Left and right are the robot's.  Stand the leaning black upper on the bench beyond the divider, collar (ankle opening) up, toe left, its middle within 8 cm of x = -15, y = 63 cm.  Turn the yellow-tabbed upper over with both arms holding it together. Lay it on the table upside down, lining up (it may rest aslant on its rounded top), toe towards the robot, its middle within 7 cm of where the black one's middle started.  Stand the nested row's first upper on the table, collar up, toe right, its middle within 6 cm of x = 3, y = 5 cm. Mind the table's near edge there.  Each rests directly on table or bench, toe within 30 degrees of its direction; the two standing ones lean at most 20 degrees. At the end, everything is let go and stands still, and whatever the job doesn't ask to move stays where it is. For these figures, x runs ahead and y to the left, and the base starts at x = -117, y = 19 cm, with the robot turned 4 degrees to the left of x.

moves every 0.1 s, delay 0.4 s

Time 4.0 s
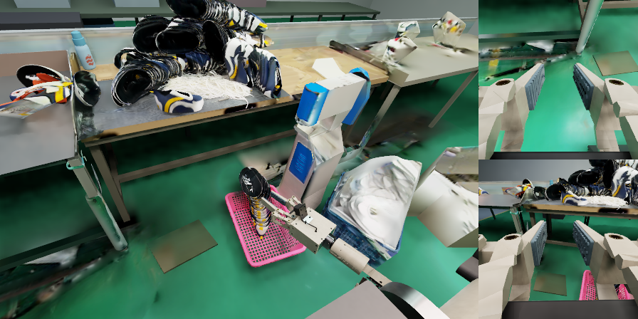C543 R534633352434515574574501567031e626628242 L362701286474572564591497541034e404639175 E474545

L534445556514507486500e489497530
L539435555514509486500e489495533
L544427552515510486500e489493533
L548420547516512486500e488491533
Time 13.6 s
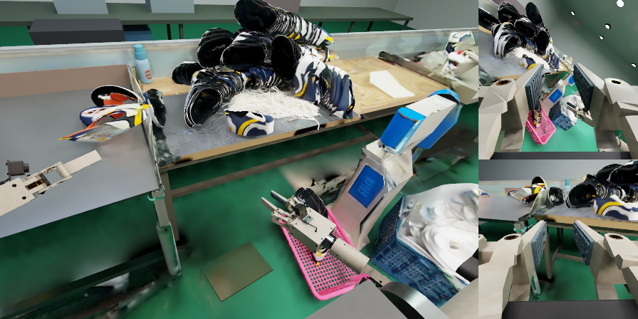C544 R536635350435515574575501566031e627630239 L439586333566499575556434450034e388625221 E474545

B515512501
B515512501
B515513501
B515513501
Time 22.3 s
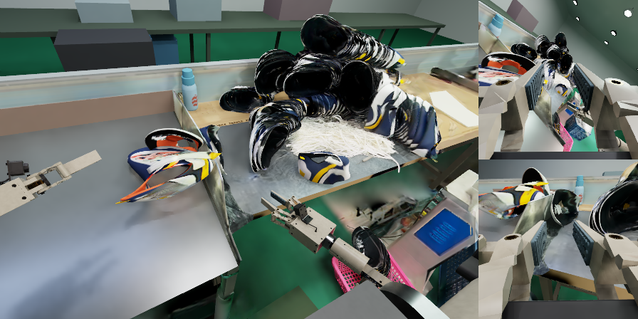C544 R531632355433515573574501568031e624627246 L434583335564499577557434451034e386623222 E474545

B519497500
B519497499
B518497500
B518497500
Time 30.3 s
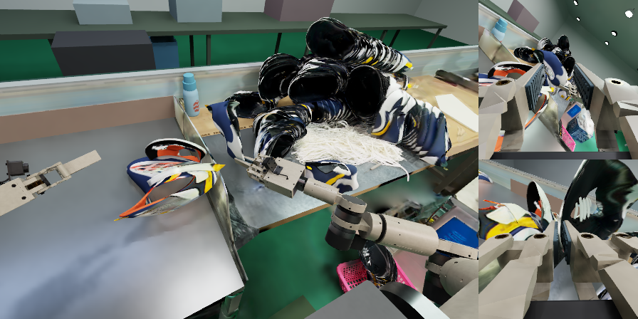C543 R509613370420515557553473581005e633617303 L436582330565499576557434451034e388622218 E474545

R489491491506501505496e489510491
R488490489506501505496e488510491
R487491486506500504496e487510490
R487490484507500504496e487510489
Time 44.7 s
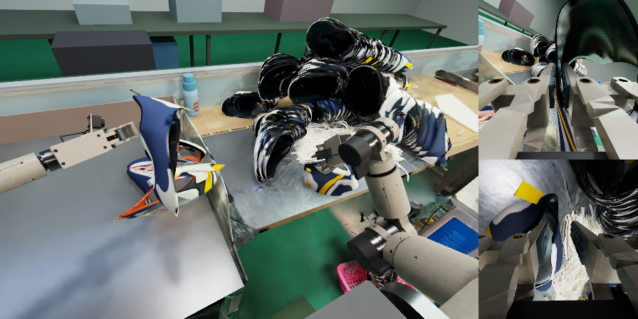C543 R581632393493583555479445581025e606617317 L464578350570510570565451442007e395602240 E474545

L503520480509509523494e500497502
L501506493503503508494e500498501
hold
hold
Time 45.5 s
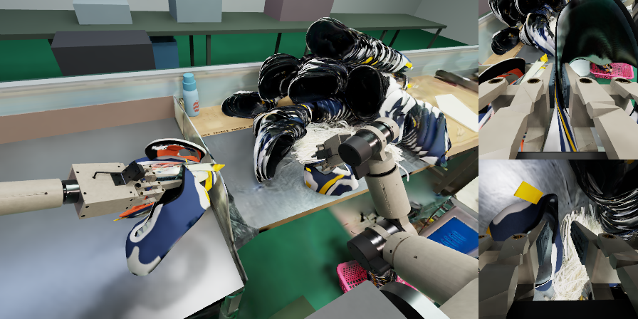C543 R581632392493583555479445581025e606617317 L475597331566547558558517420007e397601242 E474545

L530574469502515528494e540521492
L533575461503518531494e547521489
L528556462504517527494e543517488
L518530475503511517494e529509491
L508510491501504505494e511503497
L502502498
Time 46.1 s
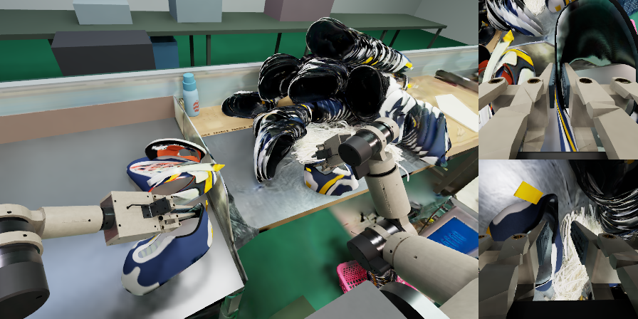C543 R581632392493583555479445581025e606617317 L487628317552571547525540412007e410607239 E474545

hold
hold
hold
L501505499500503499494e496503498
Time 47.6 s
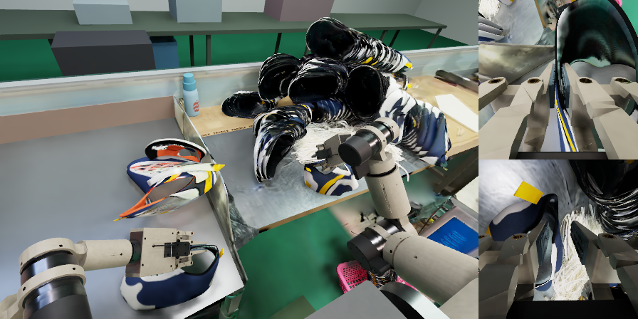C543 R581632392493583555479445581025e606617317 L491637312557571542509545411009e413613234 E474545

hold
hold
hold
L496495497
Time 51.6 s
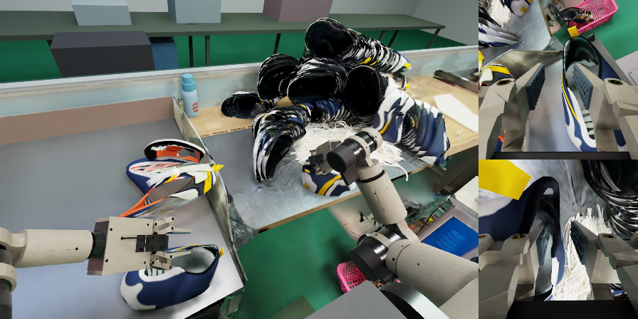C543 R580642398493583556480444580012e608620313 L483620306557571542509545411033e409608239 E474545

R499502499500500500492
R499502500
hold
hold
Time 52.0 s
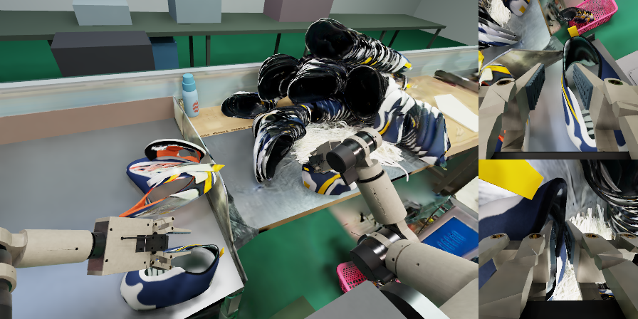C543 R579642398493583555480445581009e607620313 L483620306557571542509545411033e409608239 E474545

hold
R500499499
R501497498
R501494496
R501490494
R502487493
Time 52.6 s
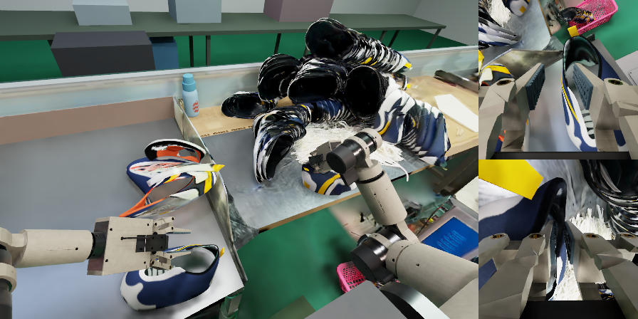C543 R579642398493583556480444581009e607620313 L483620306557571542509545411033e409608239 E474545

R502485493
R502484493
R502483492
R502484492
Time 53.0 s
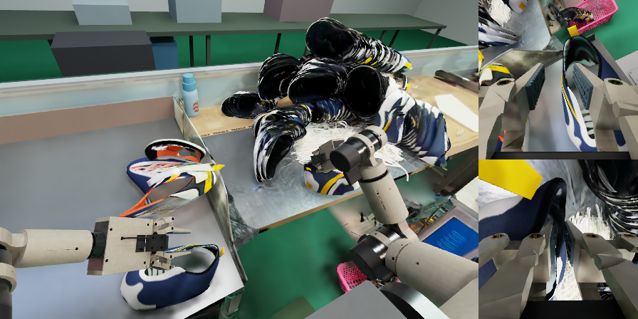C543 R580638395493583555480445581009e607619314 L483620306557571542509545411033e409608239 E474545

R502485493
R501486494
R501488495
R501492496
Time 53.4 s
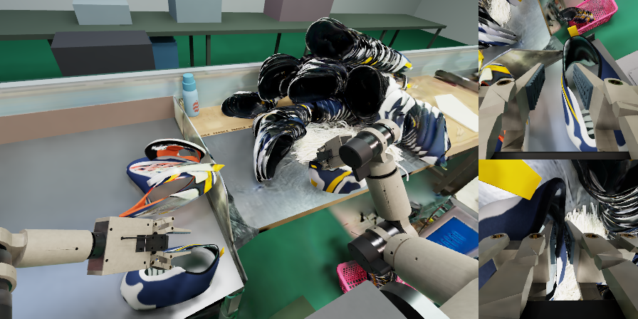C543 R582630391493583555480445581009e606617317 L483620306557571542509545411033e409608239 E474545

R500494498
R500497499
hold
hold
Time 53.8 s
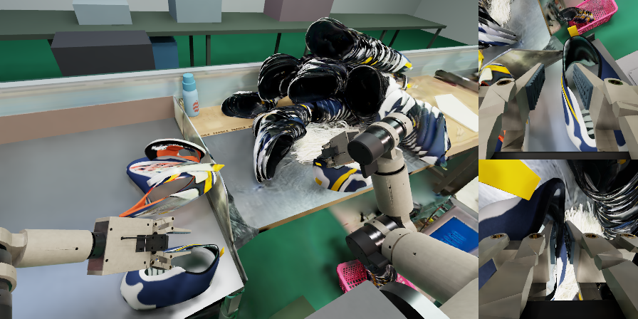C543 R583626388493583555480445581009e606615319 L483620306557571542509545411033e409608239 E474545

hold
L499501499499499500500e500500500
L498502498495497498500e498499501
L496502498491494495500e496498502
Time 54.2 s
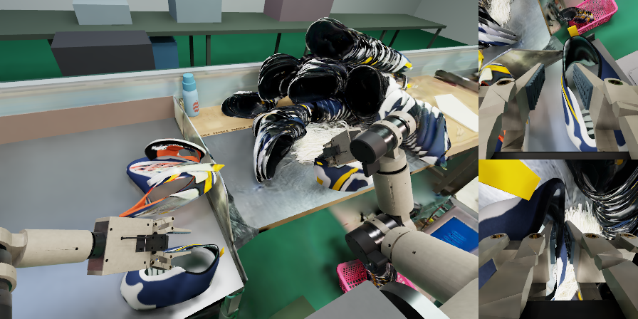C543 R583625388493583555480444581009e606615319 L483620306557571542509545411033e409608239 E474545

L493502497488491494500e493497502
L492502495484489492500e491496502
L491501495481487490500e490495502
L490499494479486490500e489494503
L490497493478485489500e488494503
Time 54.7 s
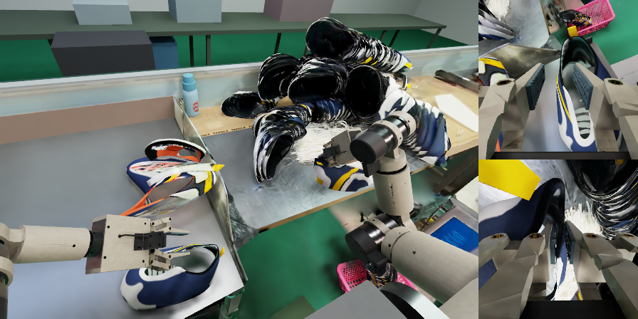C543 R583625388493583555480445581009e606615319 L482620305558572537519532407034e407607239 E474545

L490494493477484488500e487494502
L490490492476484489500e487492503
L490487492476485489500e488491503
L491485493476486489500e488492502
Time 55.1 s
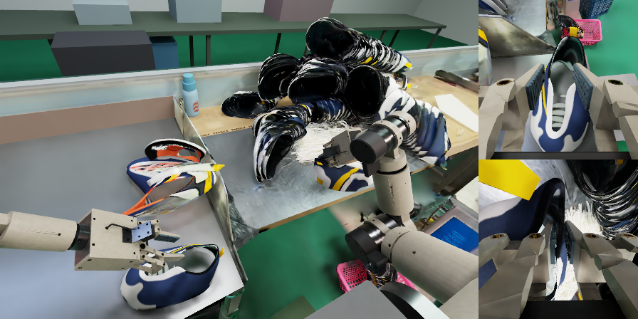C543 R583625388493583555480444581009e606615319 L478619302565572525545491411034e402604241 E474545

L492483493477486489500e488492502
L492481493479487490500e489494501
L493482494481490492500e491493501
L494483495484491493500e492494501
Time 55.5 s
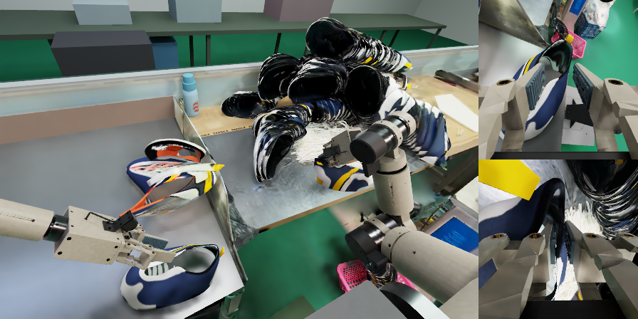C543 R583625388493583555480444581009e606615319 L475614298572568515557456431034e397601242 E474545

L494485495487493494500e493496500
L496489496490495495500e495497500
L498494498494497498500e497498500
Le499499500
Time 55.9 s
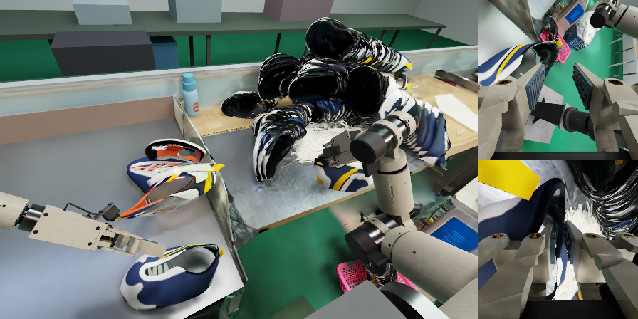C543 R583625388493583555480444581009e606615319 L472605295579560508558429460034e393598243 E474545

hold
hold
hold
hold
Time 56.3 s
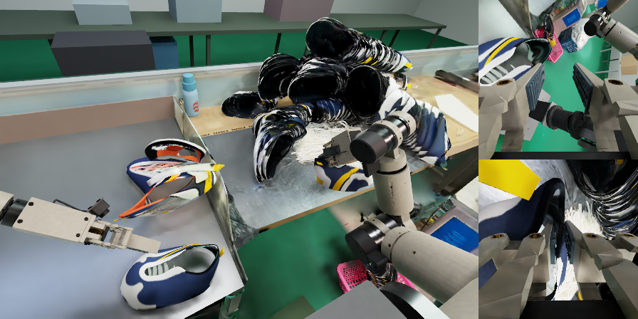C543 R583625388493583555480444581009e606615319 L471602294581559507557425467034e392597242 E474545

L499502500498499499500e500502499
L498505498492497497500e500503498
L497508495484495496500e499505497
L495511492476493494500e499506496
L495511490470491492500e499509494
L495510489466490490500e499510493
L494508487462490489500e499511491
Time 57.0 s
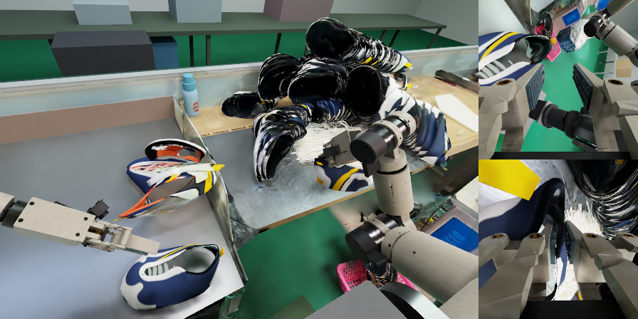C543 R583625388493583555480444581009e606615319 L470604293583556503555419480034e392599242 E474545

L493505487458491488500e500511491
L493501488456492486500e500512490
L492497490456493485500e500513489
L489494492456494484500e501513489
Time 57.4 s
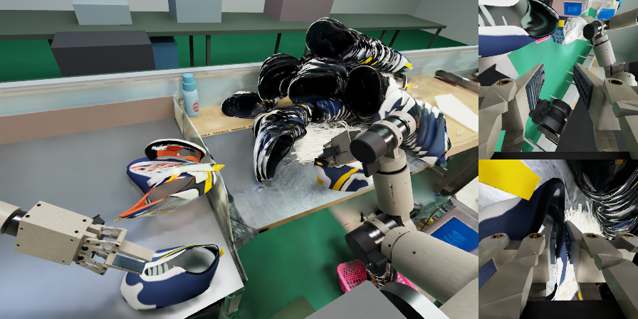C543 R583625388493583555480444581009e606615319 L468608288591540489541415534034e391602239 E474545

L487492495457496483500e501512489
L486490498460498483500e501510490
L484490500464499484500e501510490
L482491502469500484500e501508491
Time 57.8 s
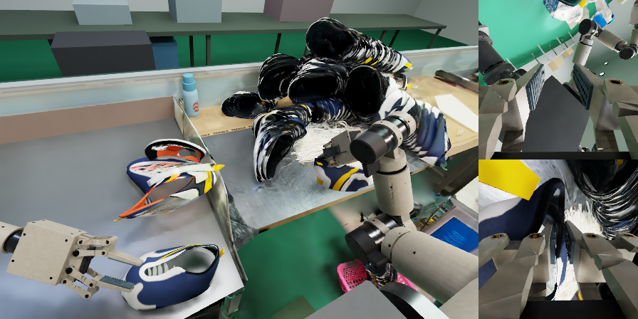C543 R583625388493583555480445581009e606615319 L463606283598502483516459590034e392608234 E474545

L483492503473501485500e501506493
L485494503479501488500e501505494
L488496502485501491500e500504495
L493498501492501495500e500502498
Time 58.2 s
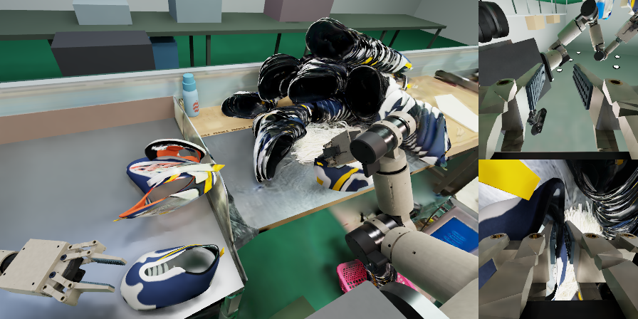C543 R583625388493583555480445581009e606615319 L457602283595472490511503599034e392612230 E474545

L498500501498500498500e500500500
hold
hold
hold
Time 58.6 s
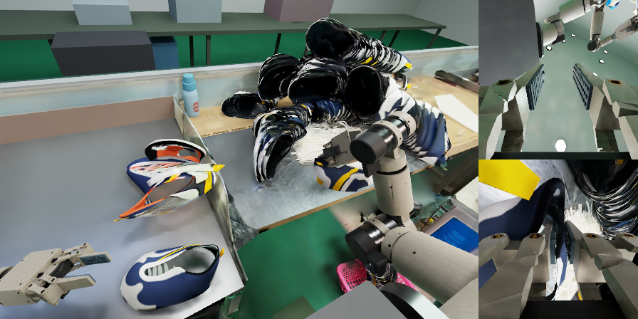C543 R583625388493583555480445581009e606615319 L452600284590457497515525596034e392614228 E474545

hold
R493498501502498500492e496502499
R477492503507493501492e485507494
R460485504512489503492e471513487
R451477501516487505492e461516479
R451470496519488506492e456517472
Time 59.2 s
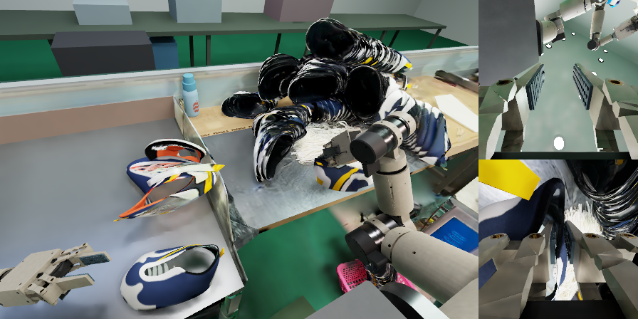C543 R580624389491581558478442578009e601617317 L452600284590457497515525596034e392614228 E474545

R458467492519490506492e455515467
R471469489517493505492e458511465
R484473489514498504492e464507466
R493481490510500503492e472504472
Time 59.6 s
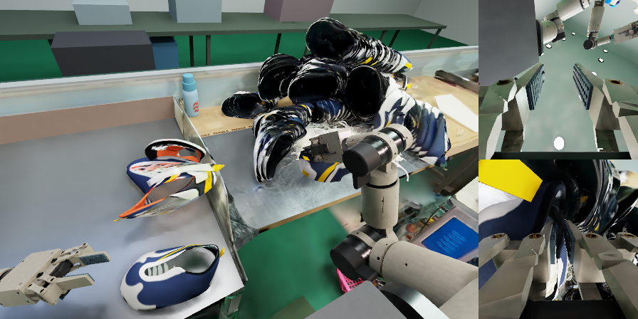C543 R562614389476565573471424558009e590621310 L452600284590457497515525596034e392614228 E474545

R498490493506500502492e484502482
R499498498e494501493
hold
hold
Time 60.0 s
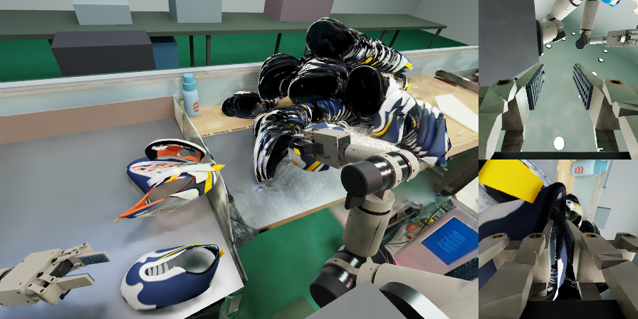C543 R555601385469544584473411537009e574625297 L452600284590457497515525596034e392614228 E474545

hold
hold
R497499499500499499492e500499502
R489497499501496499492e500499503
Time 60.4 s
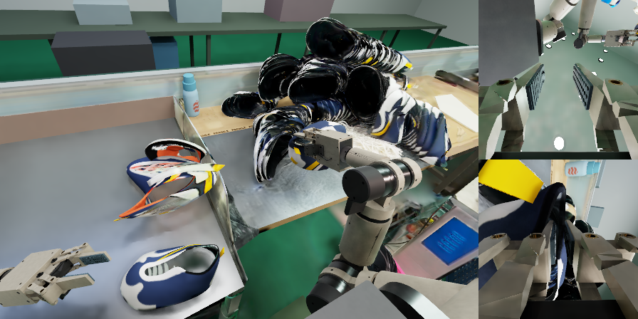C543 R554601384468543584473411536009e572625294 L452600284590457497515525596034e392614228 E474545

R478494499502492499492e500498504
R469491496503488498492e499497506
R460489493504485497492e499496508
R453488490505482496492e500496509
R447486484506479496492e500495510
R443486478506478496492e500494511
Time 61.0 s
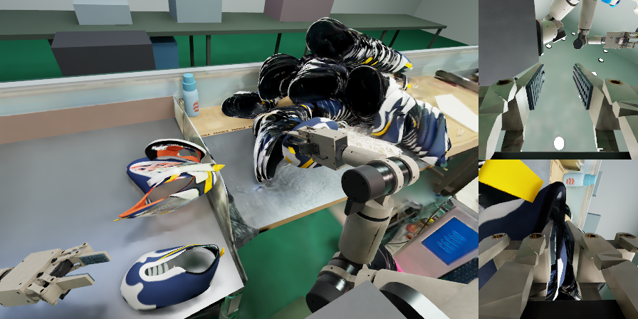C543 R543598383457541580466410528009e572624296 L452600284590457497515525596034e392614228 E474545

R442488472506476495492e500493512
R442489465507474495492e500493512
R444491458507473495492e500493512
R447494451507472495492e500492513
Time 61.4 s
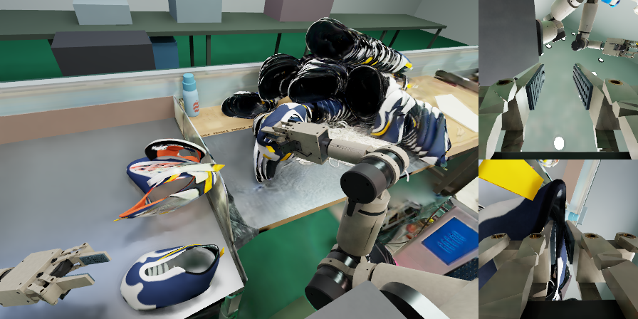C543 R518592374434538565454411506009e572622301 L452600284590457497515525596034e392614228 E474545

R452496447507472495492e500491513
R459499443506472495492e500490513
R466501440506472495492e500490513
R474504439505473495492e500490512
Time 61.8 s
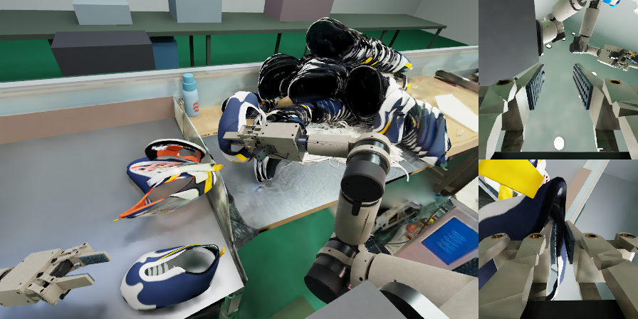C543 R495589356416538540451415479009e571619306 L452600284590457497515525596034e392614228 E474545

R481505439504474496492e501490512
R488506441503475496492e501490511
R494507445503477496492e500490510
R499506449502478497492e501491510
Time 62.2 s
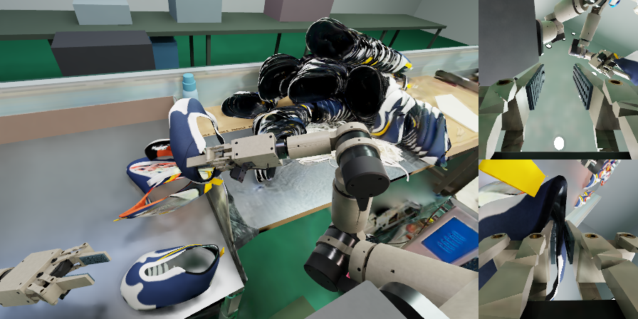C543 R479590325410544499463422449009e571614312 L452600284590457497515525596034e392614228 E474545

R504506453500480497492e501491509
R507505459500483497492e500492508
R508503465500485498492e500493507
R508502472499487498492e500494506
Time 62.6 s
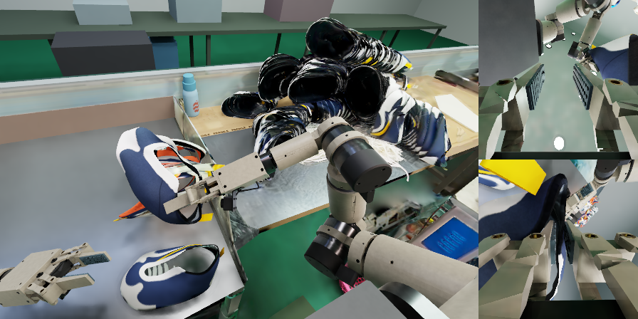C543 R477592303417548472478426437009e571610316 L452600284590457497515525596034e392614228 E474545

R507502478499490498492e500495505
R505501485500493499492e501497503
R503501492500496500492e501499501
R501500497e501500500
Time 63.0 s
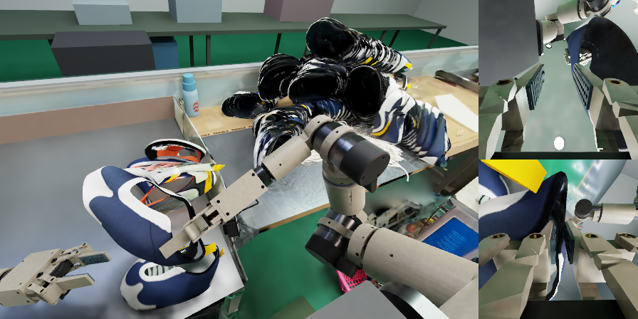C543 R480594286428551453491426434009e572607319 L452600284590457497515525596034e392614228 E474545

hold
hold
hold
hold
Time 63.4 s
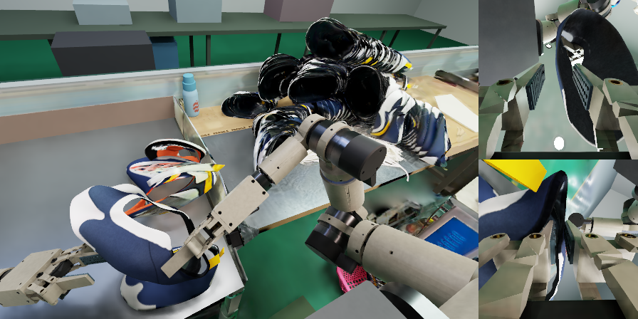C543 R482594282432551448496426433009e572606320 L452600284590457497515525596034e393614228 E474545

L513497498503502501500e506500502
L536489495509504503500e518499507
L538487495510504502500e520499507
L517494497504502500500e510499504
L503498500
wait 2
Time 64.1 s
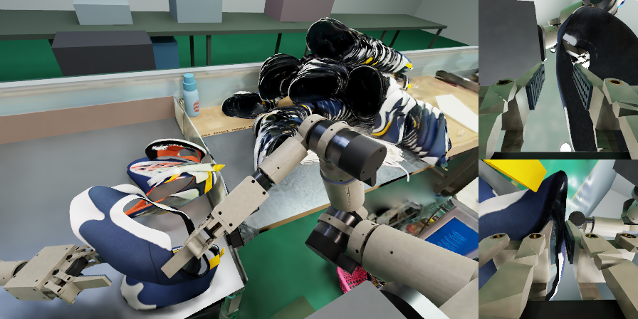C543 R482594282432551448495426433009e572606320 L464597282591460489519516597034e397614230 E474545

hold
L500500500500500500466
L500500500500500500466
L500500500500500500479
hold
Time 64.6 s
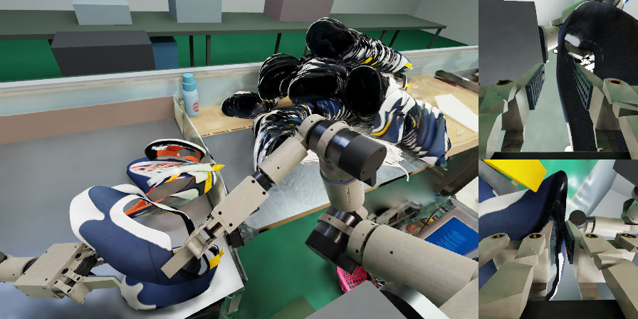C543 R482594282432551448495426433009e572606320 L464596282591460489519516597034e399613231 E474545

hold
hold
hold
hold
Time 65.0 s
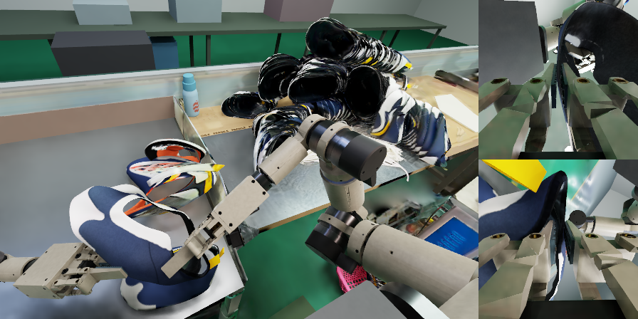C543 R482594282431551448496426432009e572606320 L464596283591461488519515597004e398612232 E474545

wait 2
R499502502503500502492 L498500502503499503496
R497503505506499504492 L496500504507499505496
R495504508510498507492 L494499506511498508496
R493505510514498510492e495512486 L492498509514497510497
R496503505508499506492e491512484 L495499505508499506496
R496502504507498506492 L496498505508499506497
R493504509513498509492 L493498508513498509497
R496503506508499506492 L495499505508499506497
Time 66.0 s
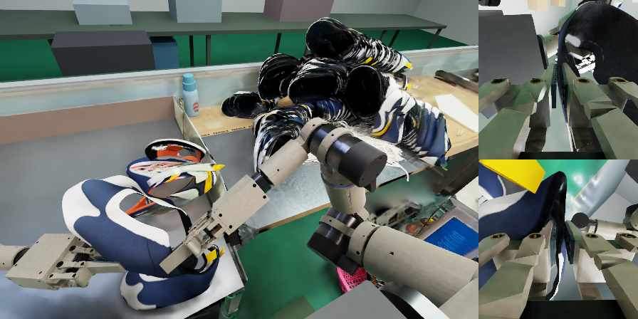C543 R479596286427551455505438422009e572608318 L462596285595474486515501599004e394608234 E474545

R496504506507498506492e497509489 L496499505508498506497e489492502
R493505509512498509492e498512486 L494499507513497509497e486490503
R495503505508499506492 L495499504508499507497
R496503506508498505492 L496499505508499506497
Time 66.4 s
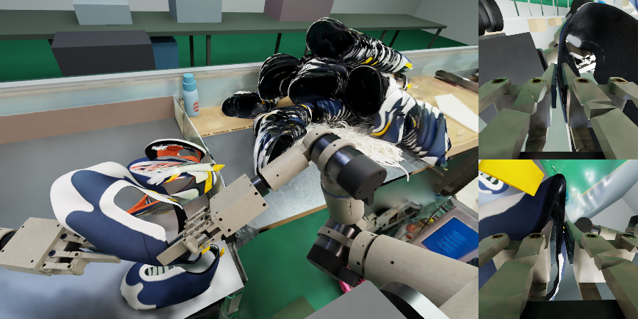C543 R478597288423549459512449415009e572612314 L460595287598484485514490599004e391603237 E474545

R494504510513498508492 L494499508513498509497
R496503506508499506492e500508490 L496499505509499506497
R496503506508499506492e499508489 L496498504509499506497
R493503510514498508492 L494498507514498509497
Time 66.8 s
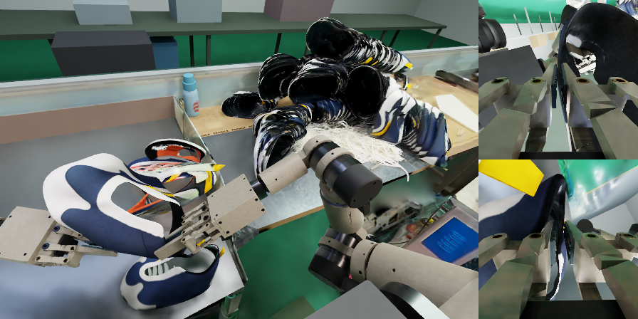C543 R475598292419547464520465409009e573615310 L457595290599498487512476596004e387600238 E474545

R496503506508499504492 L497499504509499505497
R496502506508499505492 L497499504509499505497
R493502510514499509492 L495498507515499509497
R493503510515499509492e505510488 L495498507516499509497
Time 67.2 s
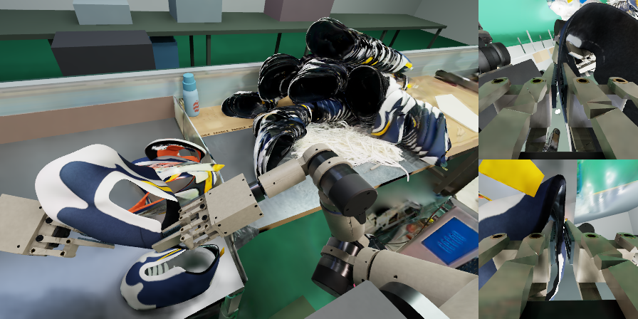C543 R472599296414543471526485404009e575618307 L455594293599512490514461591004e385597239 E474545

R494502510515499508492e504509488 L495498506516499509497
R494501510516500508492 L495497506516500509497
R494501510516500508492 L496497506516500508497
R495500509516500507492 L496497506516500508497
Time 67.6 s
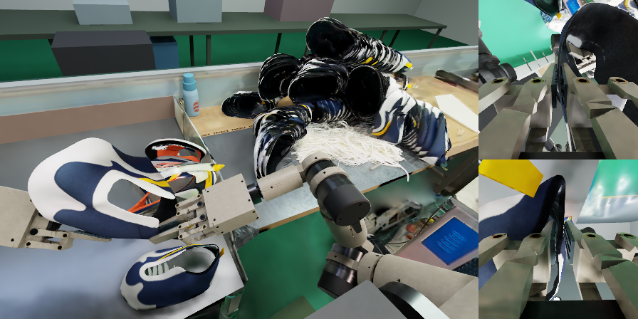C543 R469600300410537478528510404009e578622304 L453594296596526496519443580004e382595240 E474545

R495500509516501507492 L496498506517501508497
R495500509516501507492 L497498506517501508497
R495500509516501507492 L497497505516501508497
R496499508516501507492 L497497505516502507497e504500502
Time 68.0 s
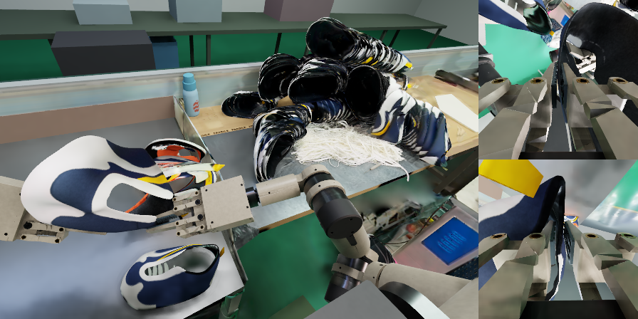C543 R467599304406531486525535410009e581624301 L451592298593537503526430566004e381593240 E474545

R497498508516502507492 L498497506517502507497e505501502
R497497508516502507492 L499496506517502508497
R497498507515502507492 L499496505516503508497
R497497508515503508492 L499496506516503508497
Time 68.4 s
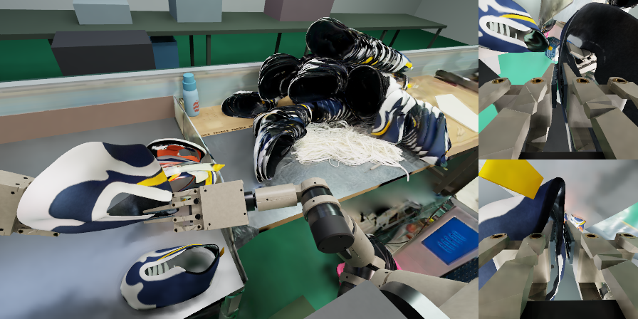C543 R465598309402520496516563424009e586627297 L450591301587547514538418542004e380592240 E474545

R498497507515503508493 L499496506516503508497
R499497506515503508493 L500495505516504509497
R499496506515503508493 L500495505516504509497
R499496506515504508493 L500495506515505509497
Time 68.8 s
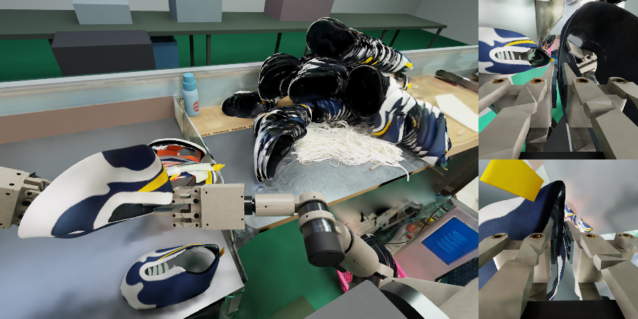C543 R463596313401510503506580440008e590629293 L449589304582553522548415522004e381592241 E474545

R499496506516504508493 L500495506515505509497e506498504
R500495505515504508493 L501494506516505509497e508500504
R501495505515505508493 L502493506515505509497
R501495505515505509493 L502493505515505509497
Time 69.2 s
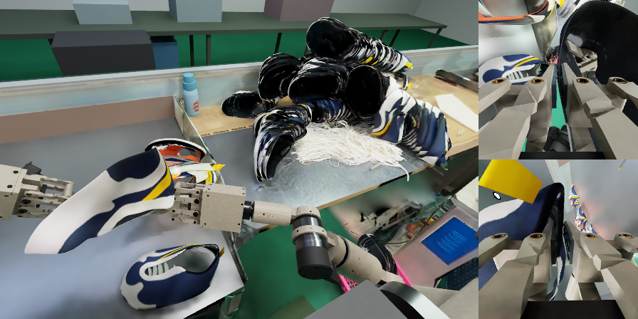C543 R463594317401494509491592461008e594631290 L449587306576557531561421498004e381591241 E474545

R500496505515505509493 L502493506515505509497
R500496505515505508493 L501494506515505510497
R500496505515505508493 L501493505515506510497
R500497504511504506493 L502495504512505507497e507501502
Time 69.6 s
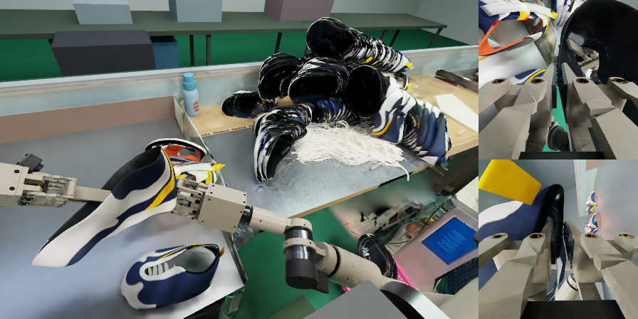C543 R464590320404477513475596485009e596632287 L450584309570559539570433475003e382589243 E474545

R500499502508503504493 L501497503508503505497e509504502
R499500501504501502493 L501498501504501502497
R499502500
hold
